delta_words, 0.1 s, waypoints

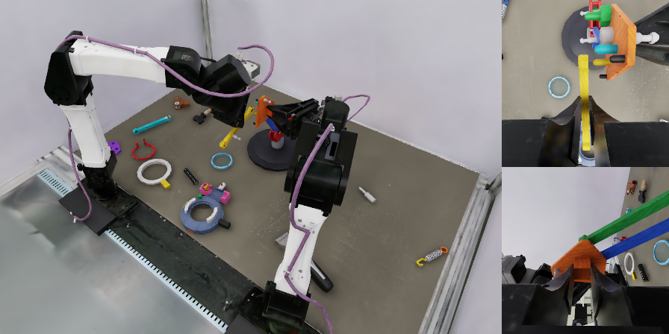R 58 547 720, -62 0 78, 1 100 1, 21. L -33 559 692, 45 68 59, 80 0 -60, 10. Camera 776, 0 73 68, 100 1 0

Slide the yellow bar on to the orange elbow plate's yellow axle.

R right 0 tipaway 0 close 21 L right 2 down 5 away 1 tipaway 0 close 10
